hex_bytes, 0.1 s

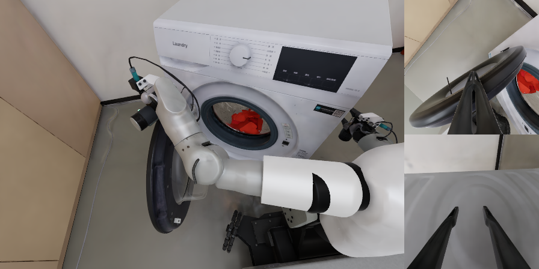R 521 593 499, -1 11 99, -2 99 -11, 41. L -181 383 347, -43 85 30, 61 3 79, 0. Camera 1081, -9 81 57, 99 11 0

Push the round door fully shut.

8008008008008008000007C782A7E37E580B812FFF
